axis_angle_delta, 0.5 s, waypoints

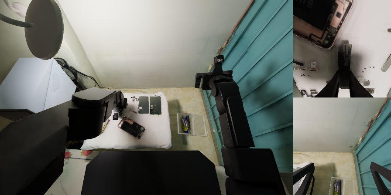R 603 -270 309, 84 -8 -54, -1 -99 14, 99. L 558 181 28, -1 -1 -100, 3 100 -1, 15. Base. Camera 217 22 786, 49 -1 -87, -1 -100 0

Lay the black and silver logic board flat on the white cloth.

right rotation: 0.06 0.96 -0.29 0.9
left position: 0.2 -0.4 0.2; rotation: 0.36 -0.04 -0.93 1.3; gripper: 0.9
base: 0.0 0.0 0.0
